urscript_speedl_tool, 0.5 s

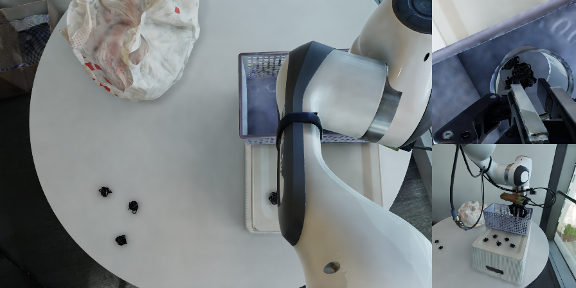R 197 717 220, 0 100 0, -91 0 41, 26. Camera 933, -7 98 19, 100 7 0

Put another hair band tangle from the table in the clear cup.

speedl(in_tool([0.000, -0.001, -0.001, 0.00, 0.00, 0.00]), a=5)
rq_move(179)
